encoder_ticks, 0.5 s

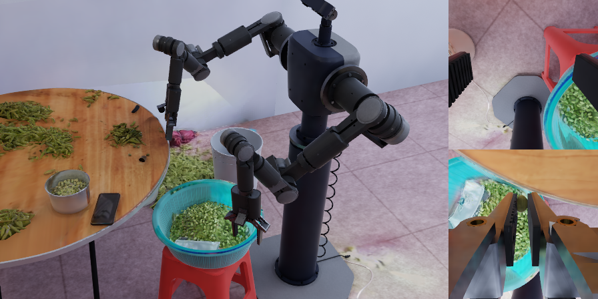R joints -22 91 58 -76 37 119 48, 564 -100 129, 20 11 -97, -9 -99 -13, 8. L joints -130 -105 89 -104 22 146 -33, 453 418 30, -5 2 -100, 66 -75 -5, 75. Camera 919 1472 1157, -29 -77 -56, -94 35 0
1795,3081,2706,1189,2470,3402,2589,8,567,857,3061,865,2302,3710,1677,75

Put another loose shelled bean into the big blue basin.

1670,3104,2602,1197,2422,3252,2611,7,567,857,3061,865,2302,3710,1677,75
